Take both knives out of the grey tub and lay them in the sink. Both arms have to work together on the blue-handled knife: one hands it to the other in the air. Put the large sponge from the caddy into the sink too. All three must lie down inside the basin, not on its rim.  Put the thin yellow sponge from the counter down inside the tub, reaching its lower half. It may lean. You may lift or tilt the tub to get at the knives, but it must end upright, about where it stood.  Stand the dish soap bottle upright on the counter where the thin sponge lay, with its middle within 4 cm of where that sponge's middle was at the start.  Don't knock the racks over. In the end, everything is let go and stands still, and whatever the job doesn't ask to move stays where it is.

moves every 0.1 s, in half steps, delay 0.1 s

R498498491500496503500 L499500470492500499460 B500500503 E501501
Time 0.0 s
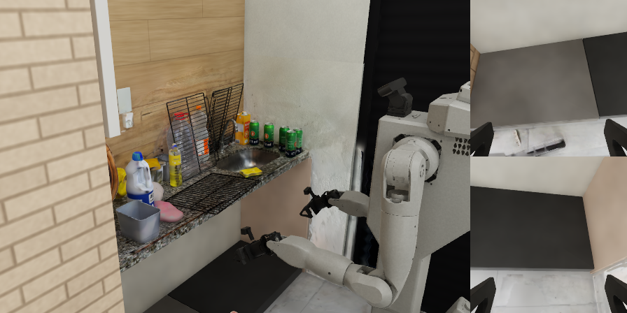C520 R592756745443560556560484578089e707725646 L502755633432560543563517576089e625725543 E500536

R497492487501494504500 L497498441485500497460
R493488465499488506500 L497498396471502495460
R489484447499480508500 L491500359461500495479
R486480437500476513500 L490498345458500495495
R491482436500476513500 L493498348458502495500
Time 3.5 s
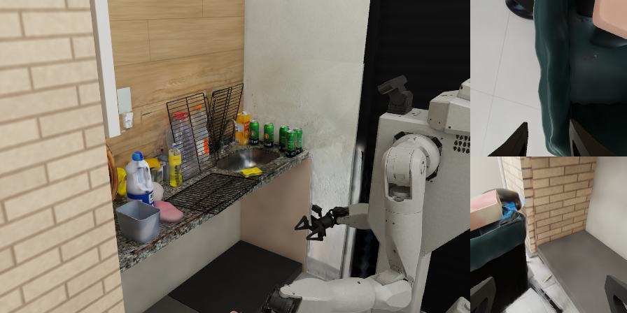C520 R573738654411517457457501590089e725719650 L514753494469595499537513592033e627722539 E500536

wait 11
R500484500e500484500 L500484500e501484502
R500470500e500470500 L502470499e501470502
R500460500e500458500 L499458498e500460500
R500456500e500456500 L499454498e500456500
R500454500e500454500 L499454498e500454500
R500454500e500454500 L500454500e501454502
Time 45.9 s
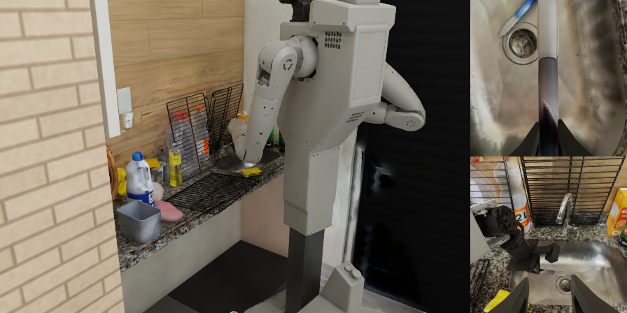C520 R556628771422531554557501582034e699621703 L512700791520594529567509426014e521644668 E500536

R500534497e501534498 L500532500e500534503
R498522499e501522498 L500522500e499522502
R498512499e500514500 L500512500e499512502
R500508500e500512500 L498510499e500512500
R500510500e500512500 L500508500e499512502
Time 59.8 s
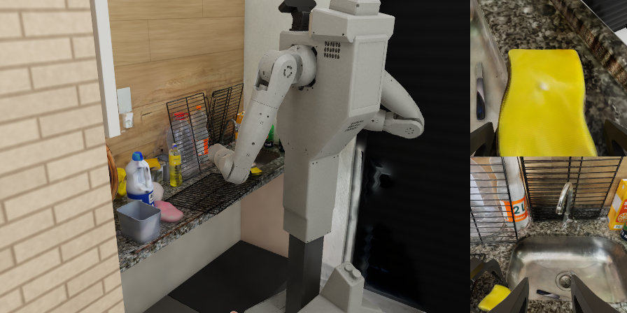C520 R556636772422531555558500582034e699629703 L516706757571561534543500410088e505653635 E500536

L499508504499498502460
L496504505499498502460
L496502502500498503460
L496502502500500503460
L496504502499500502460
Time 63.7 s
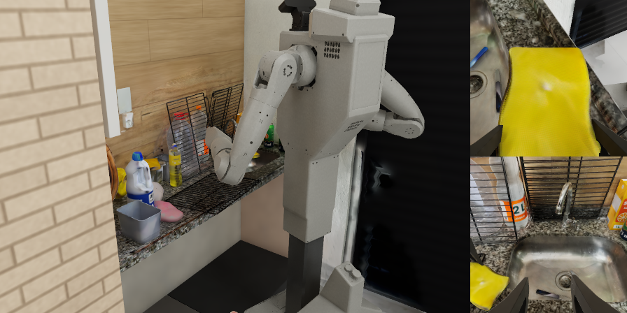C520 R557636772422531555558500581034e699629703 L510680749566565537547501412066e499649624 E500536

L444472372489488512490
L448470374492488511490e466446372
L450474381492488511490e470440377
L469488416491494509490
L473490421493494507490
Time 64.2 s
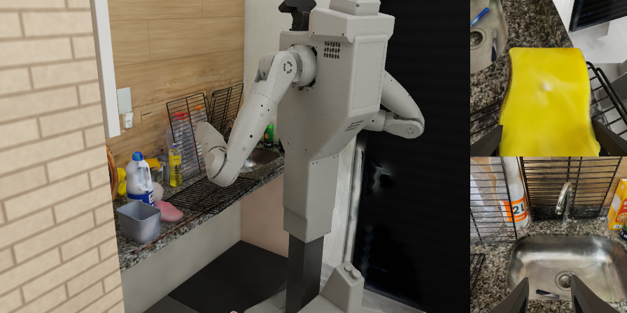C520 R557636772422531555558500581034e699629703 L495671722555574539557501418066e492639596 E500536

L482488446495494504490
L475488428494494505490
L479496440494496505490
L473494431493494507490
L479494443494494505490
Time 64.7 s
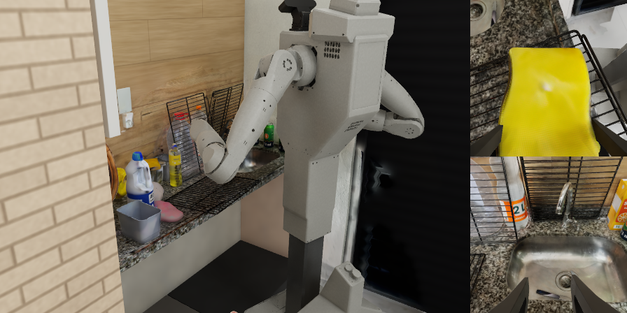C520 R556636772422531555558500582034e699629703 L486667707548579539562501421066e491630582 E500536

L473494434494494505490
L478500442494496505490
L475500433493494507490
L479500440494496508490
L462498416492494511490e518450437
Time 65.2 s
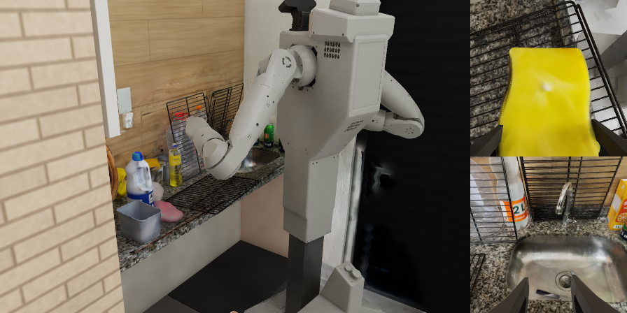C520 R557636772422531555558500582034e699629703 L477664692539584538567502426066e493620569 E500536

L444498393488490513490
L428500370486488517490e552448424
L422502355483486520490e573462429
L420502347483484520490e590476439
L421502343482484519490e598490449
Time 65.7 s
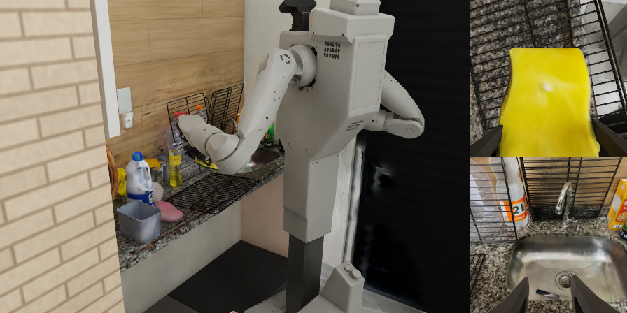C520 R557636772422531555558500581034e699629703 L460661668523591534572507431066e502612557 E500536

L427506352483484517490e592500465
L437508371487486515490
L439506385490488515490
L435502382487488515490e556518498
L425502385484488516490e542534513
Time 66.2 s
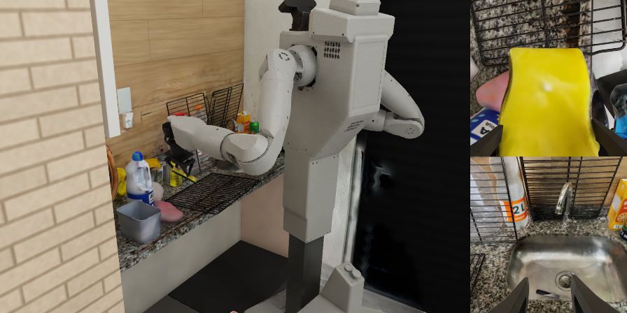C520 R557636772422531555558500582034e699629703 L442659638506597524578511438066e516610550 E500536

L421502397487488515490
L413504405482494512490
L403500408476498510490e460506511
L404500421476500510490e452514519
L412498441481500509490
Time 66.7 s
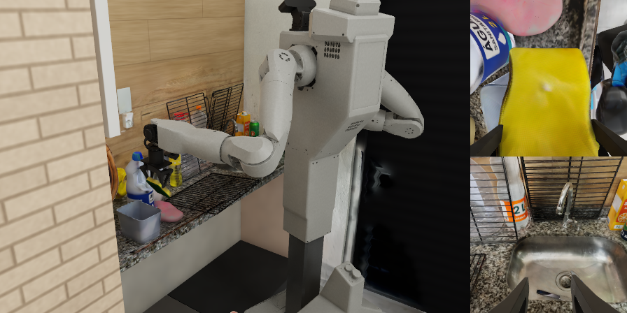C520 R556636772422531555558500582034e699629703 L420659611493600507580509441066e517612551 E500536

L440502460486500505490
L460500474490500503490e475508511
L483500490e492516511
L494502498
hold
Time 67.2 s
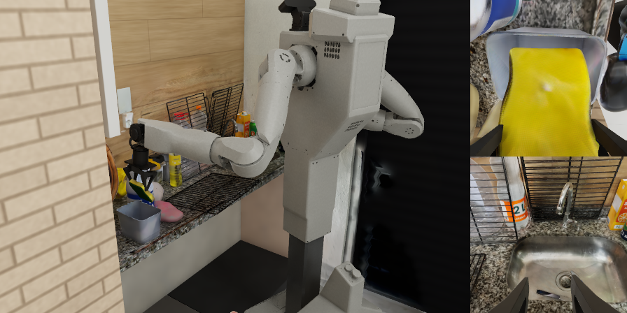C520 R556636772422531555558500582034e699629703 L408658603490599499580507441066e509613554 E500536

L501504498
L503504500
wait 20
L487518493492504501490
L477532488482506502490
L474556488483506500490
L473566493486504502490e477516518
L484576496492500501490e492530524
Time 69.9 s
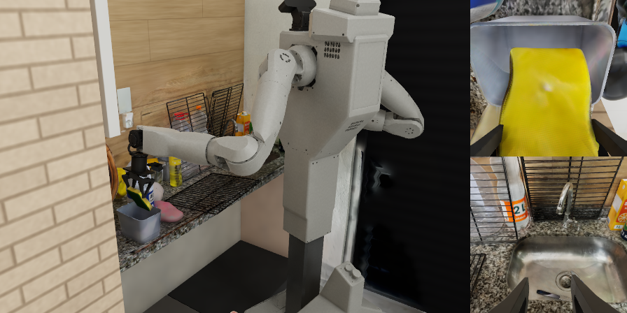C520 R556636772422531555558500582034e699629703 L405668600489598486578500438066e507613555 E500536

L494580505
L496570505
L496562499
L494544501
L496532502e506528519
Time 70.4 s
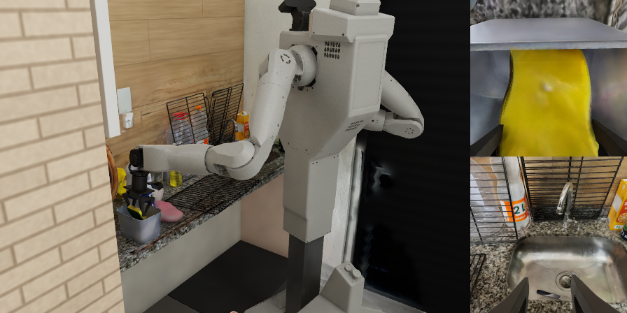C520 R556636772422531555558500582034e699629703 L405686600490598485578499438066e507618559 E500536

L495520504e508528520
L497516508
L498508503503500500518
L496502502500502500518
L496502505502500501516
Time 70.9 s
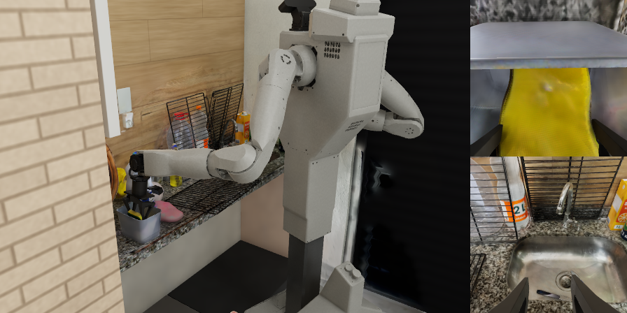C520 R556636772422531555558500582034e699629703 L405689600490598486578499438080e508621561 E500536

L495500504
L498500503
L496500505
L498502503
L498502503
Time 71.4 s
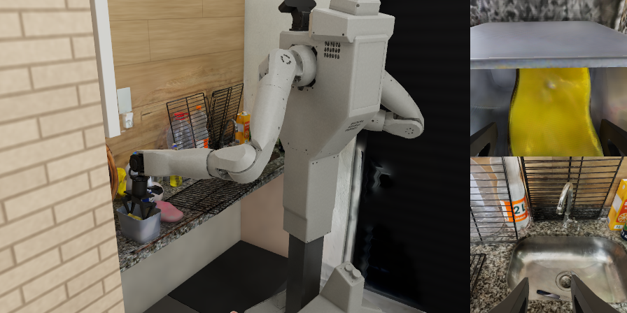C520 R556636772422531555558500582034e699629703 L405689600490598486578499438082e508621561 E500536

hold
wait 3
L500484500
L500464500
L503434502
L508418503
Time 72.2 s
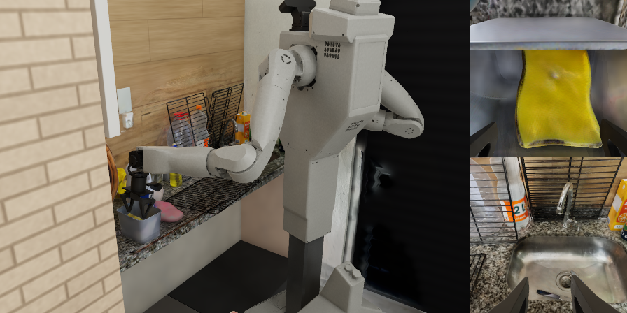C520 R556636772422531555558500582034e699629703 L404681601489599487578500438082e508621561 E500536

L525426516510496497507
L543440526521492495507
L571462541533488492505
L592480547539484486500
L601486555542480486500e583526498
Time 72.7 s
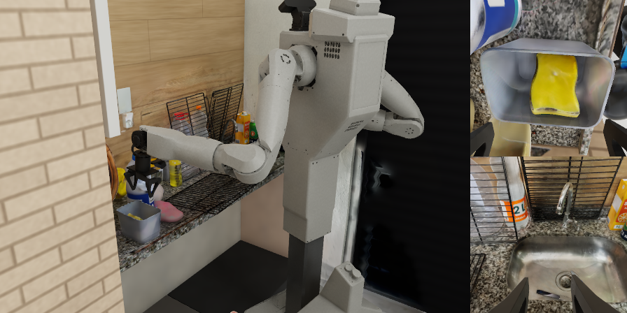C520 R556636772422531555558500582034e699629703 L412665608492600504582508444088e514621560 E500536

L596484559543480489500e583520498
L587482568537480490500
L578484576534476490500
L572490599534474490500
L564490610533474492500e557534531
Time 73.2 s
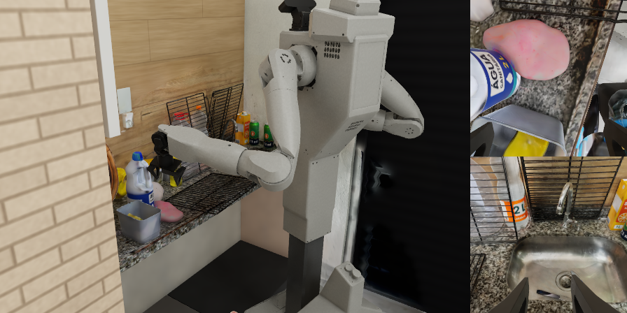C520 R556636772422531555558500582034e699629703 L436660628497592539594516468088e534630564 E500536

L554492620527472493500e542530530
L552494619521472491500
L533492618519472494500
L521494621519472494500
L496494611514476495500e484542560
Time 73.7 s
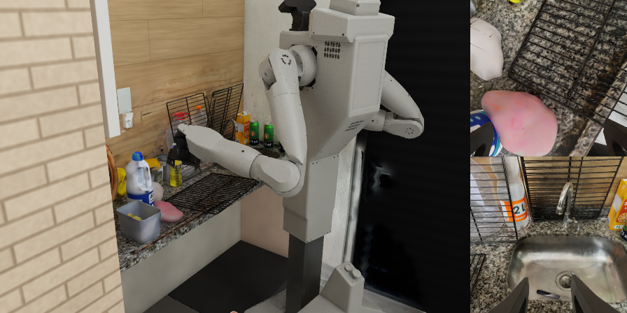C520 R556636772422531555558500582034e699629703 L446659656492584554599513494088e542639575 E500536

L478494605510478497500e462540559
L454496595504482498500
L437498590500484497500
L416498585497486498500
L404496581494488498500e393526583
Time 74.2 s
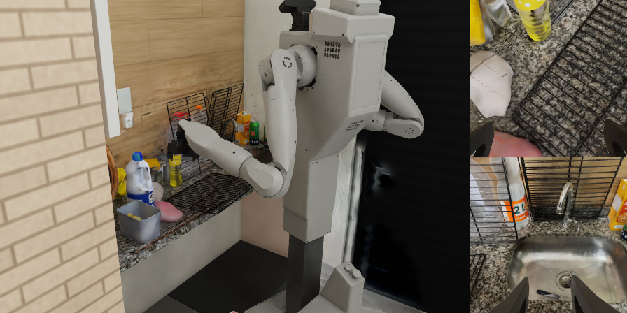C520 R556636772422531555558500582034e699629703 L439659681486582556599508512088e531647591 E500536

L397498581491486499500e392520595
L392500588491486499500e389514602
L389502600491486496500e385506612
L379500603491484496500e389504637
L380496598491484496500e404502653
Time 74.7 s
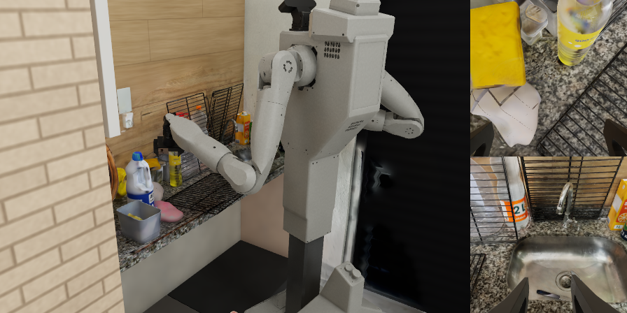C520 R556636772422531555558500582034e699629703 L418661699483586549597508521088e509651611 E500536

L381498599491484496500e415498663
L404496586494486495500e433496644
L426498575496490495500e452494625
L451498554498494496500e470496587
L475496531e483498547
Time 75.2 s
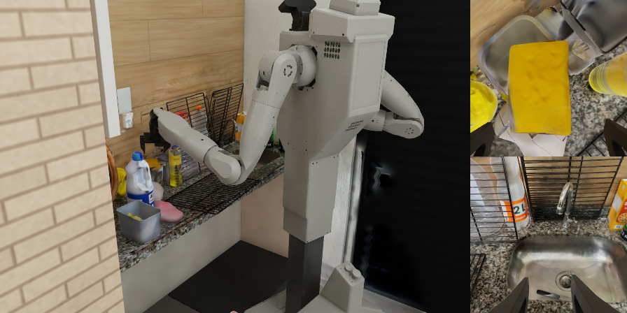C520 R556636772422531555558500582034e699629703 L402660710480588543596508528088e499650630 E500536

L496500512
L504508498
L504508498
L504508498
L504506498
L502506497
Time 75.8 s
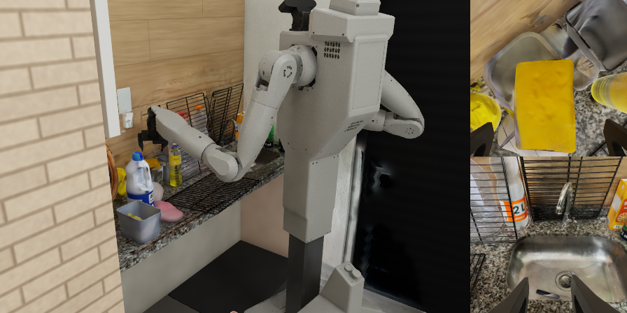C520 R557636772422531555558500582034e699629703 L401659713481588543596507529088e496650636 E500536

L501504498
hold
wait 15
L497520493501498498500
L495538487503496495500
L494560484504494491500
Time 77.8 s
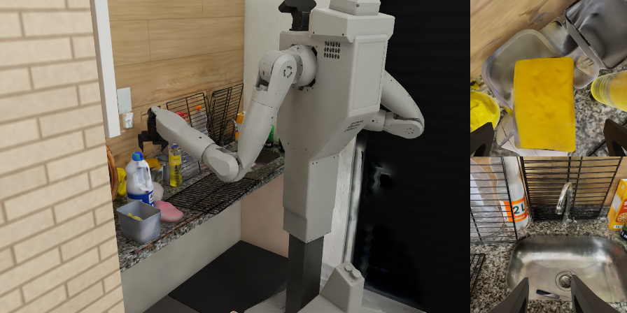C520 R557636772422531555558500582034e699629703 L400661712481588543595507529088e498650637 E500536

L498570486503494490500e539516545
L500562497502496494500e538514557
L504550518
L508536530
L497530518
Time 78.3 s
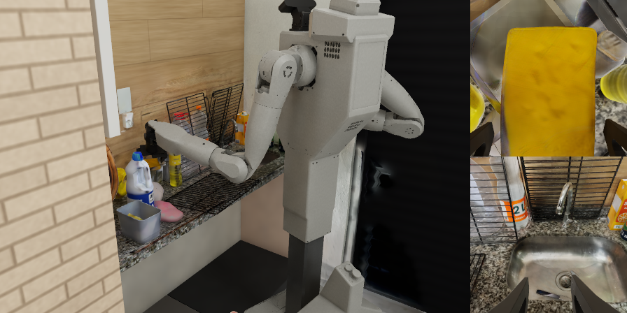C520 R556636772422531555558500582034e699629703 L400676710484589543594501533088e505653644 E500536

L493520510e513502544
L497514508e516502546
L504506515503500500460
L507502517504502498460
L501500506501500498460
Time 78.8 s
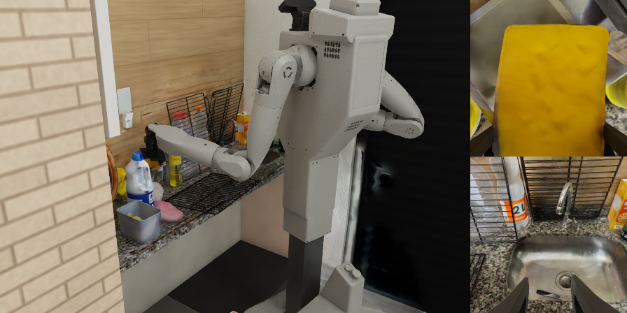C520 R556636772422531555558500582034e699629703 L399679711483589543594502533069e507653651 E500536

L499500504500500500460
L499500504502500501460
L499500504503500500460
hold
hold
hold
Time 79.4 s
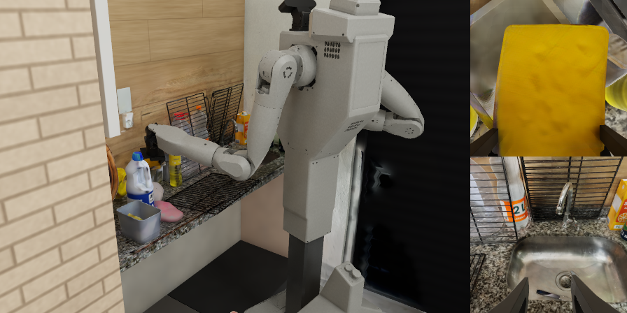C520 R556636772422531555558500582034e699629703 L399679711484588544594501533069e507653651 E500536

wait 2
L502484494
L503466490
L507436480
L505416469e487500481
L517420456498506506490e494504471
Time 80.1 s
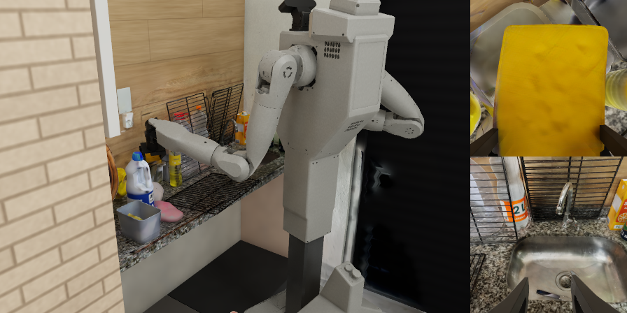C520 R556636772422531555558500582034e699629703 L401670710485588545595499532069e506653648 E500536

L530430455501512506490
L564458442503526507490
L583478426503538510490
L600496422504542508490
L606502431504544508490e556506360
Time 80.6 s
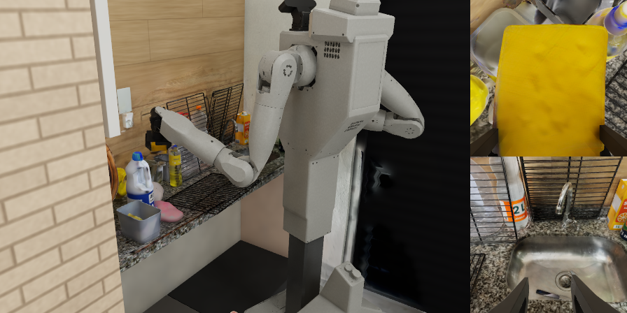C520 R557636772422531555558500582034e699629703 L414654697490585551599505512069e510654635 E500536

L607508464505540506490e545496365
L610508483503542507490e539490370
L614514520502540504490e528490402
L612522553502536501490e516490433
L599526578500530500490
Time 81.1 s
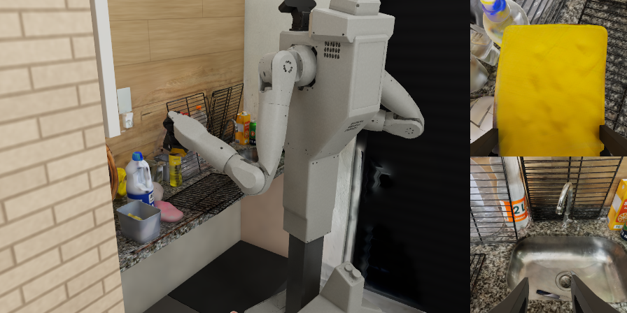C520 R556636772422531555558500582034e699629703 L438656696505582557598508480069e519654612 E500536

L583522590500524500490
L579518599500522500490e464494491
L579516602501522498490e449490488
L578524596498524499490e447492501
L568524596499522502490
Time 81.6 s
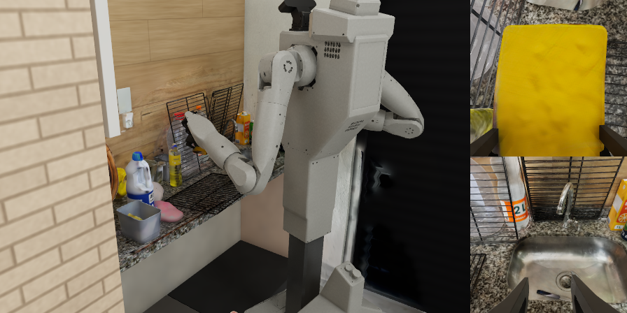C520 R556636772422531555558500582034e699629703 L464662722520582554590507456068e515653612 E500536

L569526602500518503490
L570530605500514503490e479508556
L565538604499510502490e483508561
L559544599496510502490
L548548604495504506490
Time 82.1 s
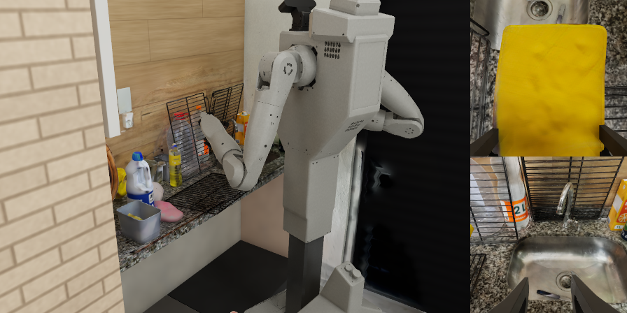C520 R556636772422531555558500582034e699629703 L483672747527583549583507444068e512654625 E500536

L556552610498502506490
L563556610496502505490
L559560607496502505490
L553560608495502506490
L555558609495502506490
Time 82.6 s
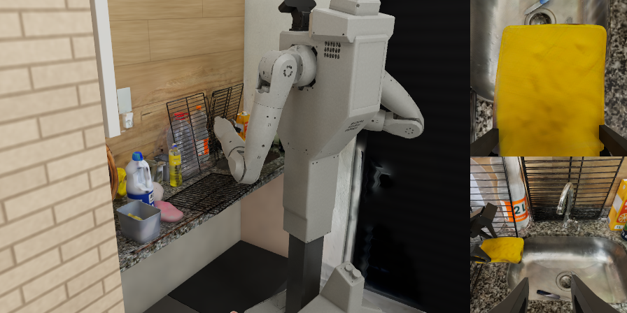C520 R556636772422531555558500582034e699629703 L496685771523586546581509442068e516655644 E500536

L546564600496500505490
L541572589498500503490
L530588568498502503490
L518600553496500505490
L509608541
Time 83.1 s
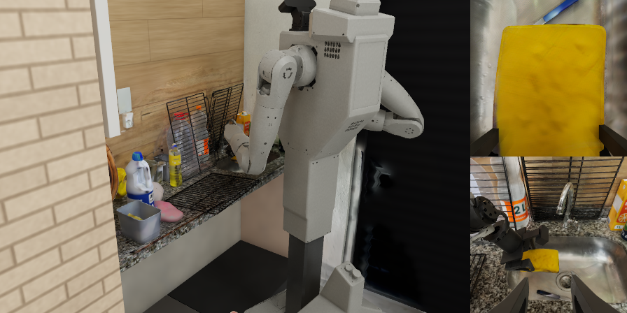C520 R556636771422531555558500582034e699629703 L506704793520588544580511442068e524653665 E500536

L508610540498500503490
L505606538
L509598539499500502490e490476565
L507580535e484474560
L497566528
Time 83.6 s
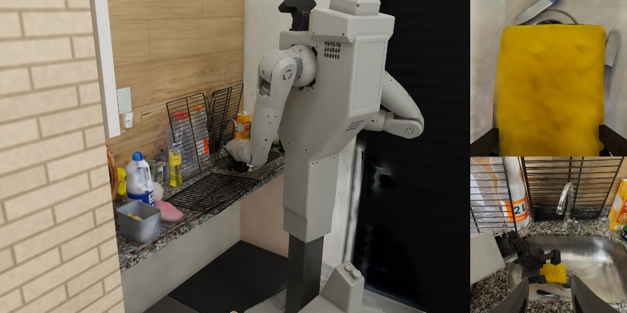C520 R556636771422531555558500582034e699629703 L507731802517589543581512442068e526649679 E500536

L489550519
L499538514
L505522511
L506514509
L501508506502500501522e486498505
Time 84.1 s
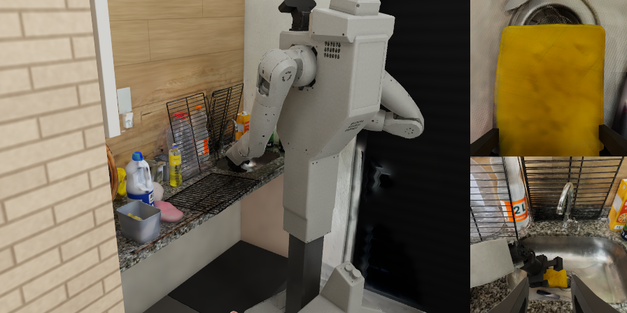C520 R556636772422531555558500582034e699629703 L506742804516589542580513442068e525643689 E500536

L499502504502500501522e487500501
L496502499499500502519
L491504496
L497504498
L498504499
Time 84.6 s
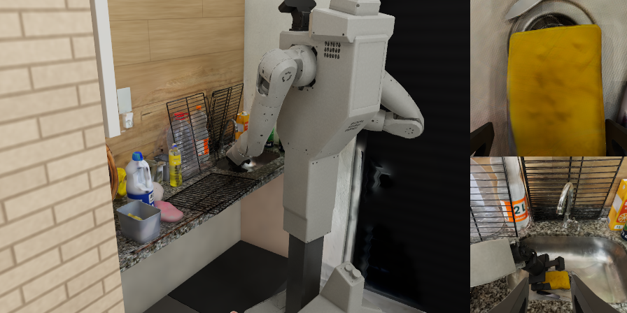C520 R556636772422531555558500582034e699629703 L507742806517589543581513442088e524643689 E500536

L498504499
L498504499
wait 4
L501480496
L503458490
L501424481
L506410465
